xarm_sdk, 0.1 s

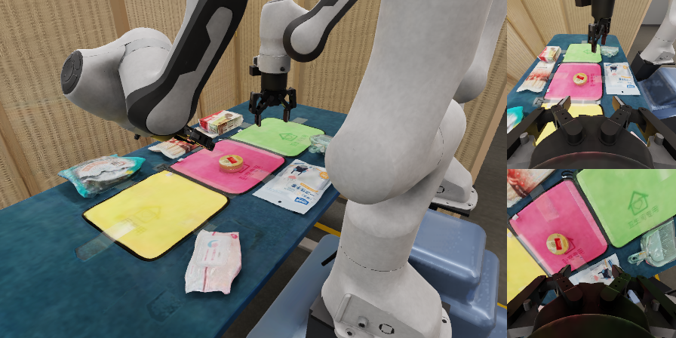R 420 -83 153, 1 1 -100, -52 -86 -1, 85. L 448 208 190, 2 -76 -65, -100 -2 0, 85. Camera -68 691 520, 51 -70 -50, -81 -59 0
right.set_servo_cartesian([419.8, -83.1, 153.3, -179.5, -0.2, -31.0])
right.set_gripper_position(849)
left.set_servo_cartesian([447.5, 208.5, 190.4, 180.0, -49.5, -88.7])
left.set_gripper_position(849)

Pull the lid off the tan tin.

right.set_servo_cartesian([437.9, -53.9, 123.9, -180.0, 0.2, -21.3])
left.set_servo_cartesian([472.1, 206.4, 166.4, 179.8, -56.8, -89.6])
